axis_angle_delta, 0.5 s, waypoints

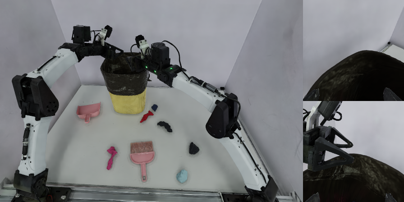R 516 88 363, 72 69 -7, 69 -73 0, 77. L 604 197 362, 71 -65 -27, -68 -73 1, 84. Camera -161 -12 682, 75 1 -66, 3 -100 2

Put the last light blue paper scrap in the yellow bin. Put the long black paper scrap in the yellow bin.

right position: 0.9 -9.6 -1.2; rotation: -0.42 0.77 -0.48 20.5; gripper: 7.8
left position: -7.6 -8.4 1.1; rotation: -0.42 0.91 0.00 12.5; gripper: 8.4
